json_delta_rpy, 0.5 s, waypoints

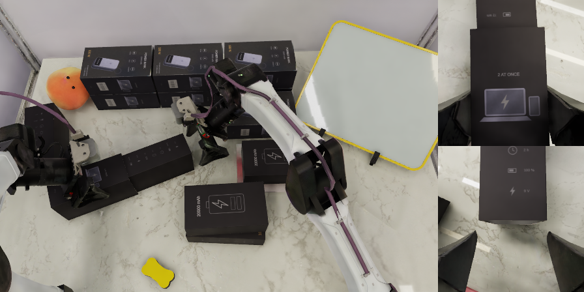R 396 67 65, -35 74 -58, 91 41 -2, 86. L 302 285 80, 28 -74 -61, -93 -37 2, 75. Camera -14 -11 850, 46 2 -89, 1 -100 -2

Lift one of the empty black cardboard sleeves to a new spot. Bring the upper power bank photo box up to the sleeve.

{"right": {"position": {"x": 3.7, "y": -1.2, "z": -12.3}, "rotation": {"roll": -0.2, "pitch": 0.1, "yaw": 0.2}}, "left": {"position": {"x": 0.8, "y": 1.7, "z": 1.7}, "rotation": {"roll": -0.9, "pitch": -0.6, "yaw": 0.3}, "grip": 0.84}}
